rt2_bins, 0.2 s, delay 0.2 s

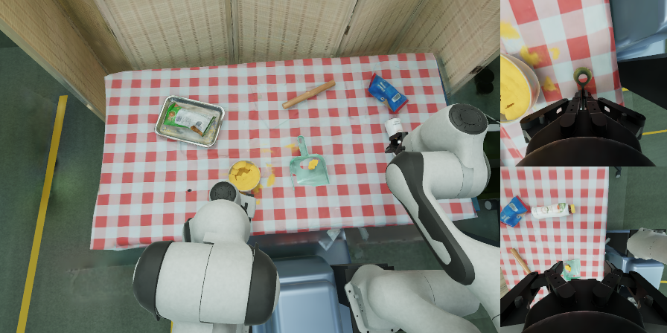R 334 -255 305, 1 0 -100, -100 1 -1, 85. L 281 217 21, 0 0 -100, -98 21 0, 6. Camera 102 161 1175, 29 -2 -96, -7 -100 0

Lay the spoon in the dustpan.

0 128 128 128 128 128 128 0 126 123 150 127 131 125 254
